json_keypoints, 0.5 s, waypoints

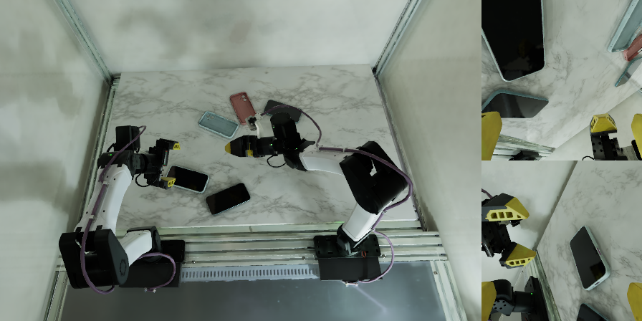R 287 40 160, 13 94 -31, 45 -33 -83, 93. L 247 230 146, 37 -50 -78, 83 -20 53, 92. Camera -179 12 985, 46 1 -89, -2 -100 -2
{"right": {"points": [272.4, -73.0, 196.8, 262.2, 58.8, 206.7, 312.6, 21.6, 113.2]}, "left": {"points": [202.7, 290.5, 239.7, 293.7, 218.8, 175.6, 201.1, 241.7, 116.6]}}

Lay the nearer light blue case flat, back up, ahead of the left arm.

{"right": {"points": [242.0, 4.3, 171.3, 214.8, 121.3, 115.0, 312.0, 73.8, 82.6]}, "left": {"points": [170.4, 320.8, 272.9, 269.5, 257.9, 211.1, 175.5, 271.4, 149.9]}}
